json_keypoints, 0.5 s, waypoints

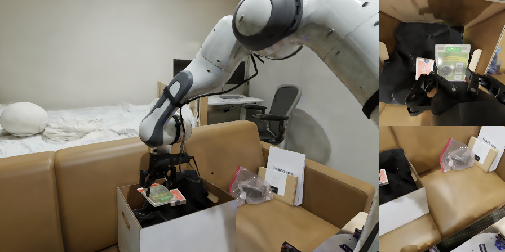R 592 200 278, -11 11 -99, -3 99 12, 80. Camera -13 453 742, 81 -52 -28, -54 -84 2
{"arm": {"points": [604.7, 186.6, 396.9, 593.5, 150.9, 272.5, 590.4, 249.8, 284.2]}}

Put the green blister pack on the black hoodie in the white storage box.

{"arm": {"points": [617.9, 196.7, 378.7, 603.0, 178.4, 257.4, 604.1, 237.3, 262.7]}}
